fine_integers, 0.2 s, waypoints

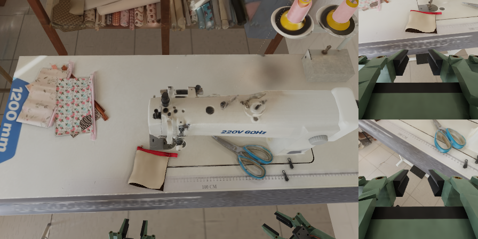R 591 -293 50, 53 37 -76, 58 -82 0, 38. L 611 76 42, 71 -11 -70, -15 -99 0, 38. Camera 586 -10 793, 40 -6 -92, -7 -100 4
59059,-29342,5043,-26387,-8403,-9674,3802,61121,7596,4189,28360,-2219,11914,3785

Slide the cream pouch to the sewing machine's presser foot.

61404,-29391,8444,-26469,-8307,-9735,4032,63268,5541,8188,28326,-2226,12011,4018
